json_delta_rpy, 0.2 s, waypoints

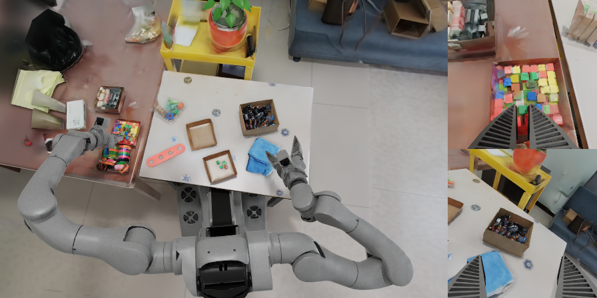R 378 -266 248, 79 0 -61, 30 -88 38, 119. L 551 467 62, 40 -12 -91, -30 -96 0, 17. Camera 31 -15 1329, 31 -1 -95, -8 -100 -1

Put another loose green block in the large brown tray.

{"right": {"grip": 1.00}, "left": {"position": {"x": 4.8, "y": -2.7, "z": -1.2}, "rotation": {"roll": -0.3, "pitch": -0.1, "yaw": 0.1}, "grip": 0.16}}
